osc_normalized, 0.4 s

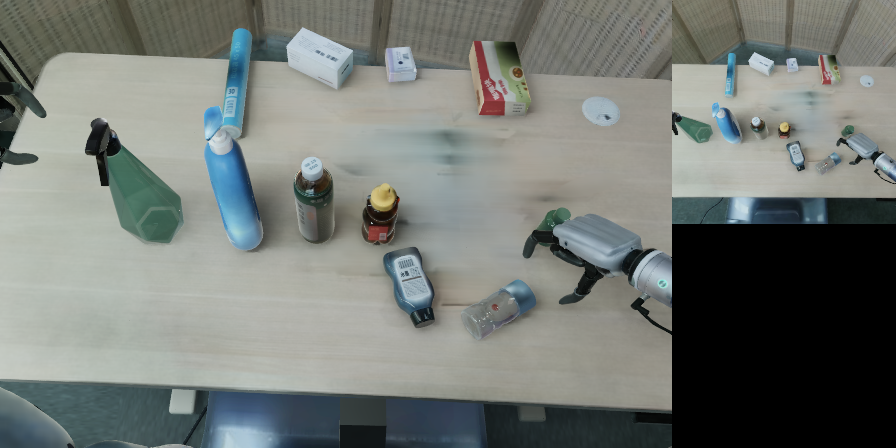R 340 -283 87, -37 59 -71, 84 54 0, 77, tips -47 77 126, -59 142 132, -60 81 85, -71 68 75, -75 71 47. L 430 472 258, 17 -68 -71, 99 10 14, 59, tips -10 83 127, 3 135 140, 8 93 80, 28 73 79, 50 83 86. Camera 13 23 848, 46 3 -89, 7 -100 0

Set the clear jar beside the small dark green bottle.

[-0.012, 0.033, -0.062, 0.000, 0.000, 0.000, -0.64, 0.000, 0.000, 0.000, 0.000, 0.000, 0.000, 0.000, 0.000, 0.000, 0.000, 0.000, 0.000, 0.000, 0.000, 0.000, 0.000, 0.000, 0.000, 0.000, 0.000, 0.000, -0.30, 0.000, 0.000, 0.000, 0.000, 0.000, 0.000, 0.000, 0.000, 0.000, 0.000, 0.000, 0.000, 0.000, 0.000, 0.000]
